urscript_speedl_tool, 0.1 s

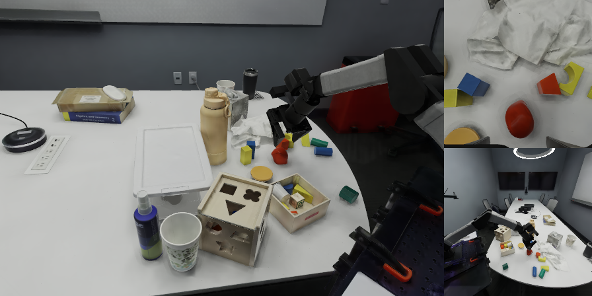R 230 495 777, -24 85 47, 90 1 44, 73. Camera 588, 2 56 83, 100 -4 0

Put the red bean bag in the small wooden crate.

speedl(in_tool([0.006, 0.003, -0.006, 0.01, 0.02, 0.01]), a=5)
rq_move(4)
